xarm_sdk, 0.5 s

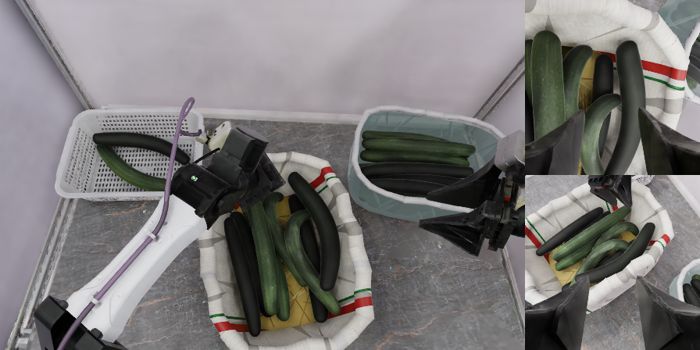R 280 -226 415, 42 85 -32, 89 -45 -2, 45. L 413 2 228, 58 -29 -76, 33 -77 54, 51. Camera 70 20 888, 49 -1 -87, 0 -100 1
right.set_servo_cartesian([279.6, -226.5, 415.5, -175.8, -71.4, 59.5])
right.set_gripper_position(439)
left.set_servo_cartesian([413.4, 2.2, 228.5, 144.6, -20.9, 37.2])
left.set_gripper_position(501)

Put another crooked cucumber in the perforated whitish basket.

right.set_servo_cartesian([279.6, -226.4, 415.5, -175.7, -71.4, 59.4])
right.set_gripper_position(438)
left.set_servo_cartesian([380.4, -49.9, 218.3, 141.1, -15.9, 34.7])
left.set_gripper_position(493)
